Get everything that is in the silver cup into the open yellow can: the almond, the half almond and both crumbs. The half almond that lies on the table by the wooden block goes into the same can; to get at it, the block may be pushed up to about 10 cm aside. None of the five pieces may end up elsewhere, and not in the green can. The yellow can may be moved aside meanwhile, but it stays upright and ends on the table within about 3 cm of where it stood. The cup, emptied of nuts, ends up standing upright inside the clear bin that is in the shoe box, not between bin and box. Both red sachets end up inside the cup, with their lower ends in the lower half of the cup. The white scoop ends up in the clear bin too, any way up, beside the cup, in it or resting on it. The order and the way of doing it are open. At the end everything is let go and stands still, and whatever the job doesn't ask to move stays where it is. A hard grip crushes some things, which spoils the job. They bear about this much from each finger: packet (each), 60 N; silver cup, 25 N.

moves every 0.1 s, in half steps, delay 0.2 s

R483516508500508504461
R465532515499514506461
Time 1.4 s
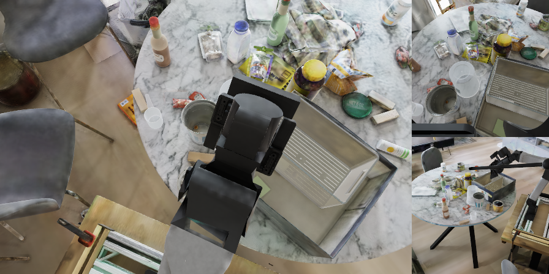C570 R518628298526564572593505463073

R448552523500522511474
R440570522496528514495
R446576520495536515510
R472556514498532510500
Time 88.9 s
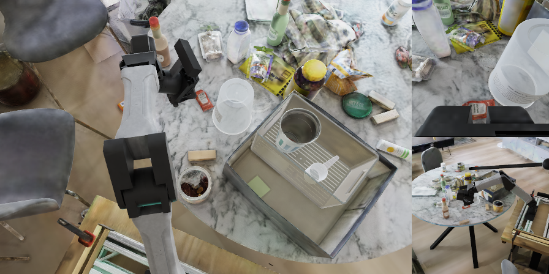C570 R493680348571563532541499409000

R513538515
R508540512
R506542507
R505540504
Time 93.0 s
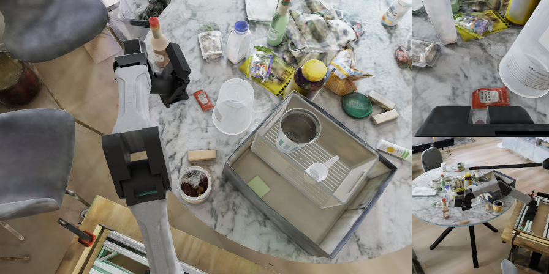C570 R488687351572563530541497409000

R531484505507496503500
R523488508507496503500
R517488512509496504500
R515490511509496504500
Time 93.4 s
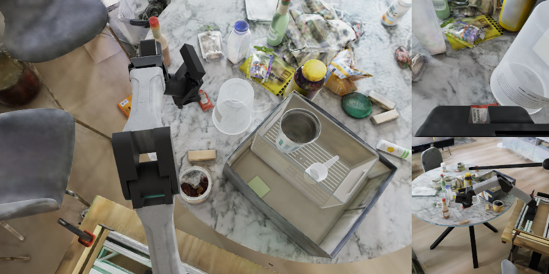C570 R496687350573562529540496408000

R516490509508498506500
R515496506507498505500
R512502503504498506500
R511506500502498505500
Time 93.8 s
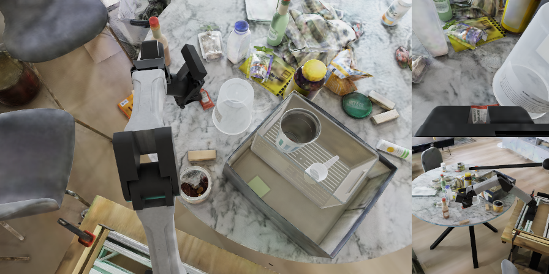C570 R497687351573561532541499409000

R510510498
R508514497
R507512494499500506500
R507512494499500506500
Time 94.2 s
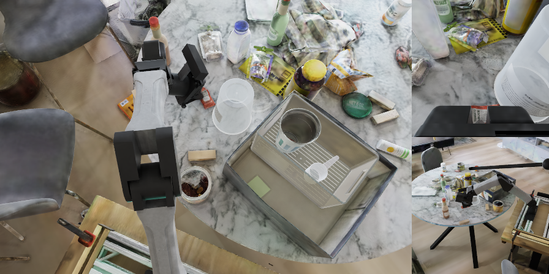C570 R498687352573560533541500409000

R507512494499498508500
R505512493497498507500
R506512492497498507500
R506512492497498507500
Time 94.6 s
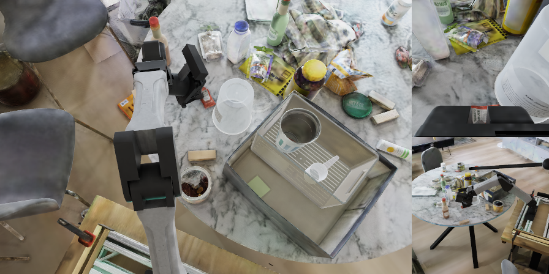C570 R498687353573560533541501409000

R504512491496500505500
R501512492494500504500
R500512491493500501500
R500510491493500501500
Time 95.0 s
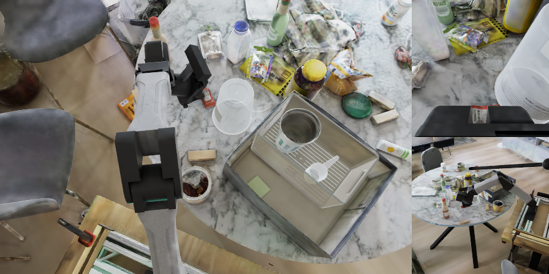C570 R498687353571561534541503409000

R500512491493500501500
R483512493493500501500
R467510495493500501500
R454510495494500499500
R447508501
R453502503
R448502504
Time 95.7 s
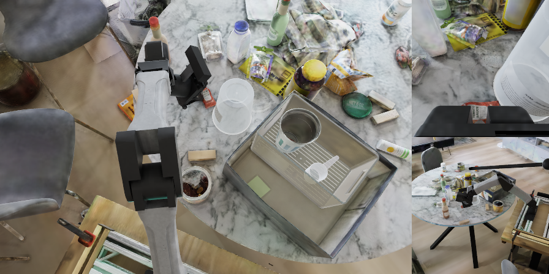C570 R497688352571563532540501408000

R453502503
R458502506
R465502505
R468502503
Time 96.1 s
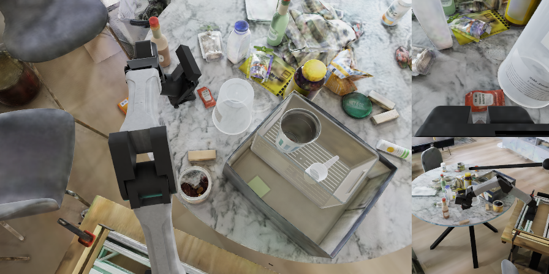C570 R491688352571563532541501409000

R468502503
R465502505
R463502506
R461502505
